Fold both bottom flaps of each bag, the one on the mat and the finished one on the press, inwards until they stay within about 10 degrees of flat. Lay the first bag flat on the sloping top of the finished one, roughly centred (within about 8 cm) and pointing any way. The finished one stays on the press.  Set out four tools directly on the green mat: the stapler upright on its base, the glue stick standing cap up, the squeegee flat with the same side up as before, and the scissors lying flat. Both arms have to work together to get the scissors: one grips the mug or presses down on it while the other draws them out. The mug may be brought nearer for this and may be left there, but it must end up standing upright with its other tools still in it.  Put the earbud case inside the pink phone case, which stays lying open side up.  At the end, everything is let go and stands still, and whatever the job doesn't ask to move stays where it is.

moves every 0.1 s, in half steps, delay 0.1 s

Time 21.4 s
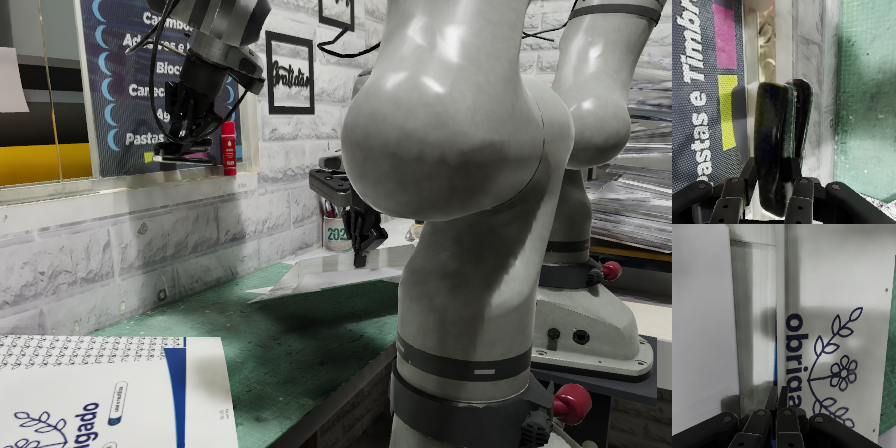C511 R509563491490598519453479586003e599422461 L424509498456585529572552454032e507424378

R502434499 L503490497
R500436500
R500434500 L498504501
R502460499
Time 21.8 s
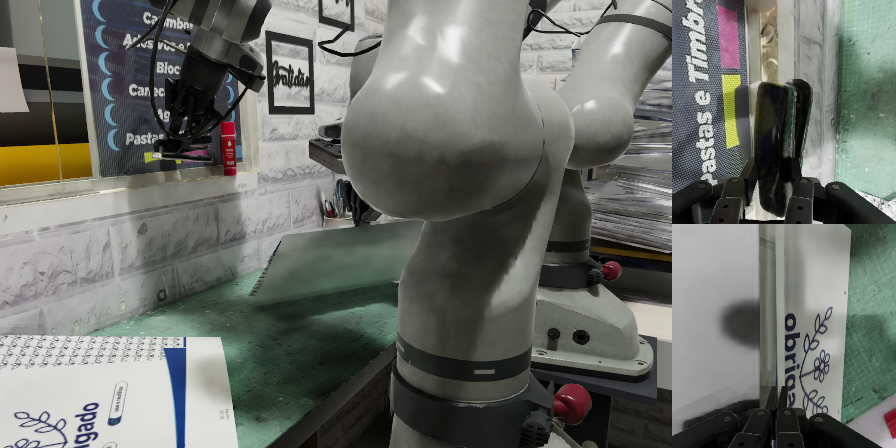C511 R509549491490598518453479586003e617428463 L424507497456585528571553454032e507424377

R500468497
R499470498
R500462500
R503472500
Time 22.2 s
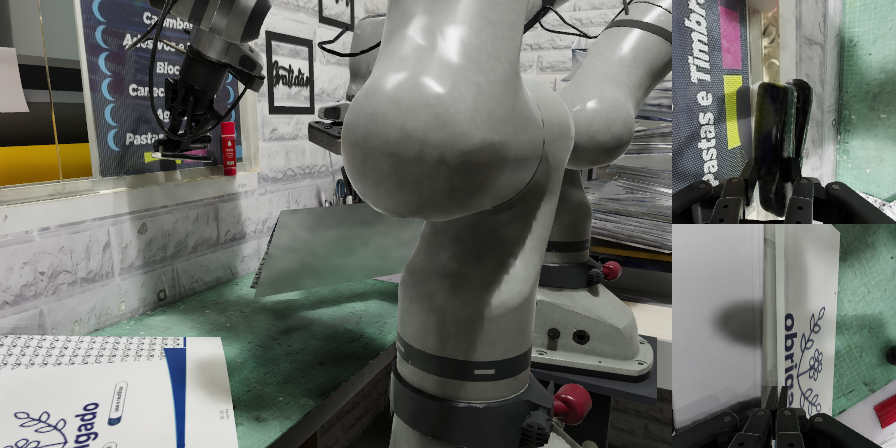C511 R509542491490598518453479586003e624432463 L424507498456585529571553454032e507424377

R500480500
R497482500e513512512
R499480498e515514514
R500482497
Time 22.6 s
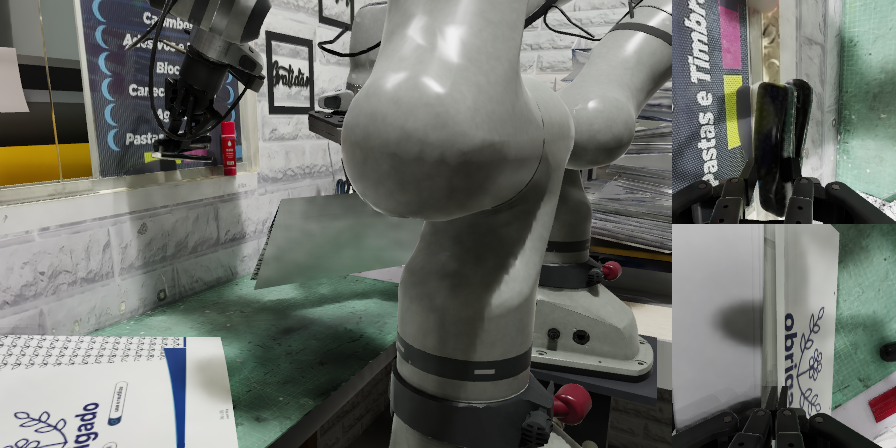C511 R509538491490598518453479586003e627434464 L424507498456585529571553454032e507424378

R501484502
R500486503
R500490500
R500496500
